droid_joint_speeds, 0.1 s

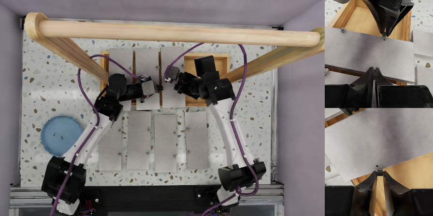R joints 12 129 117 -63 -22 -53, 458 -160 92, 14 42 -90, 93 -36 -3, 9. L joints -26 130 89 18 51 14, 461 -57 103, 18 -95 -24, -98 -20 8, 5. Camera 378 -20 900, 1 -6 -100, -2 -100 5

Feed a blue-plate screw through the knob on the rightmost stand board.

[0.00, 0.00, 0.02, -0.01, 0.00, 0.00, 0.95, -0.01, 0.01, 0.01, 0.03, -0.01, -0.01, 1.00]
